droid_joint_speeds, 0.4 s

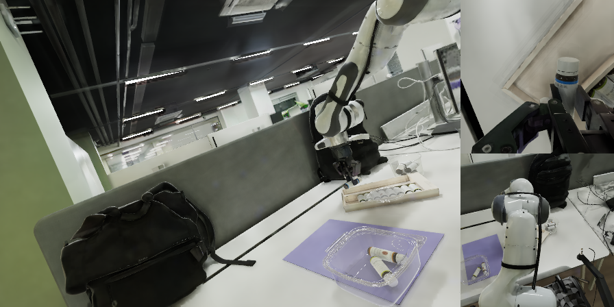R joints -25 48 12 -88 -11 134 -86, 676 -193 68, 0 0 -100, -97 25 0, 22. Camera 63 607 411, 88 -46 -6, -45 -81 -37

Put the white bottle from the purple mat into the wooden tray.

[-0.02, 0.00, 0.02, -0.02, -0.01, 0.02, -0.01, 1.00]
